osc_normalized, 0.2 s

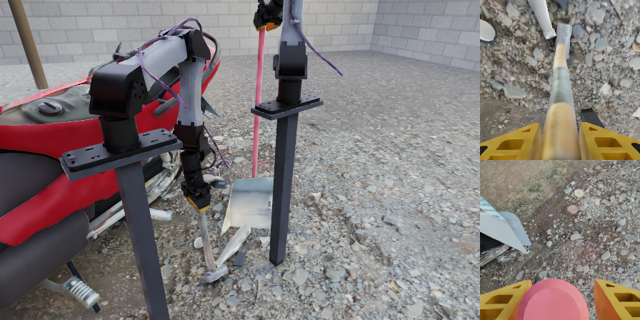R 401 -494 777, 71 -9 -70, -14 -99 -2, 40. L 132 4 284, -16 -2 -99, -99 1 16, 22. Camera -531 367 853, 69 -55 -47, -62 -78 0

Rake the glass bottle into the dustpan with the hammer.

[0.000, 0.000, 0.000, 0.000, 0.000, 0.000, 0.14, 0.036, 0.001, 0.007, 0.012, -0.035, -0.014, 1.00]
